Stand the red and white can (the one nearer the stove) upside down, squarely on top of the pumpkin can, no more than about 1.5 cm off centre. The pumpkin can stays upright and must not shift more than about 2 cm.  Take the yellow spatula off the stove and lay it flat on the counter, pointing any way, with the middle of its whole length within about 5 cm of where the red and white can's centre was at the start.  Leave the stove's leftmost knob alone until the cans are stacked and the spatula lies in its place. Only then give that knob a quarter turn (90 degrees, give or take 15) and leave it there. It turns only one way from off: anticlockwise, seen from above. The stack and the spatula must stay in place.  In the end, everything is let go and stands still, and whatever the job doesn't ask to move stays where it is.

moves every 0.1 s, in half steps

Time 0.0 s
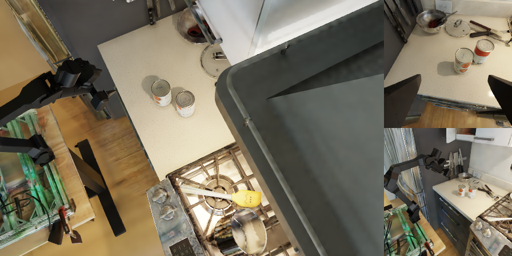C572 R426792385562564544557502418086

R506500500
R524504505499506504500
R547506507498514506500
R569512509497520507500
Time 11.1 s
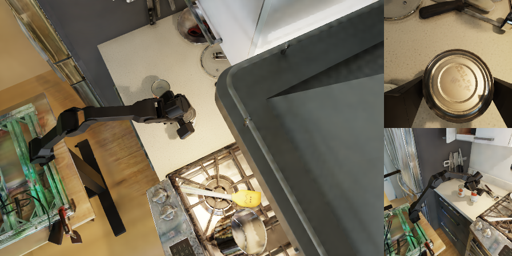C572 R493841371551581530548502412070

R500512500
R500512500
R498514499
R500500500
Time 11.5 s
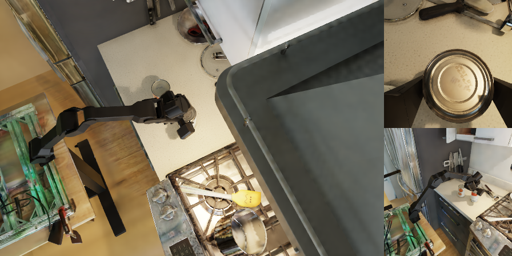C572 R494841371552580530548502412070

R500500500500500500490
hold
R498508499
R497506501
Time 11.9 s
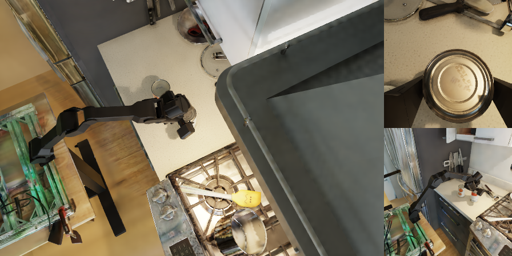C572 R494841371552580530548502412070

R498506499
R500504500499500502516
R500502500500500500516
R500502500500500500516
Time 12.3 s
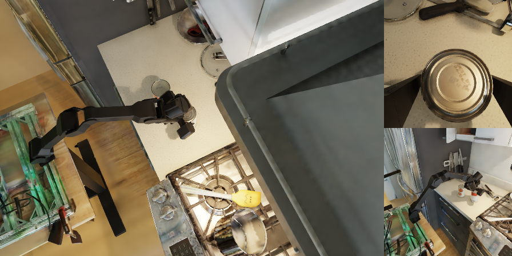C572 R494841371552580530548502412086

hold
hold
hold
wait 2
R500502500508500486500
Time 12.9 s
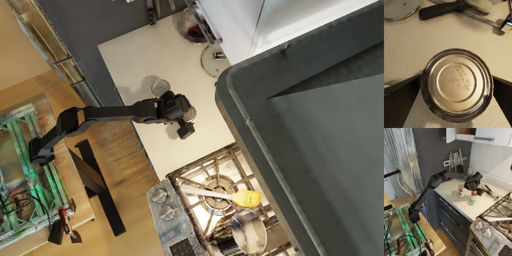C572 R494841371552579531549502413085

R502506501517500472500
R502512501519500467500
R502510501519498467500
R499512502519498467500
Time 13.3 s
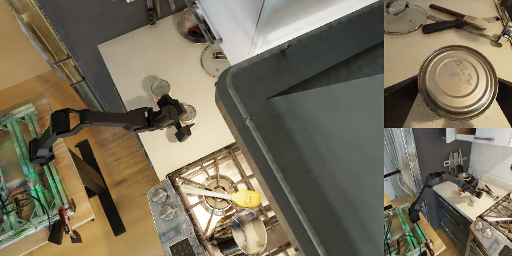C572 R494843372568561540550502413085

R498512499518498470500
R498508499512500479500
R500506500511500483500
R500510500511500483500
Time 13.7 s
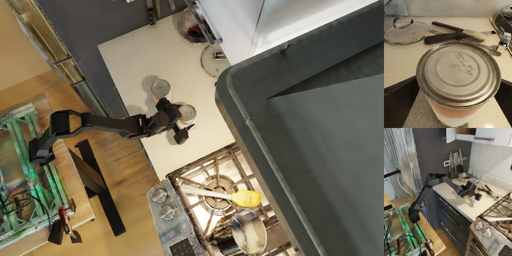C572 R494845372576546546550502414085

R500512500512500481500
R498510499508500486500
R498506499507500488500
R500506500509500486500
